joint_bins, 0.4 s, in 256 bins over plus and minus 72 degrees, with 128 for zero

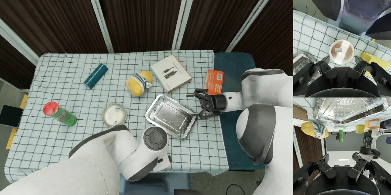R joints -5 39 -20 -116 71 68 -25, 470 -192 163, -11 99 0, -99 -11 0, 85. L joints -32 3 -13 -158 2 160 65, 273 -27 67, -1 1 -100, -39 92 1, 85. Camera 202 -12 847, 40 2 -92, 3 -100 -1

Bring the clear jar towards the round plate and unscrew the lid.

128 128 128 128 128 128 128 255 126 127 126 126 127 129 125 255
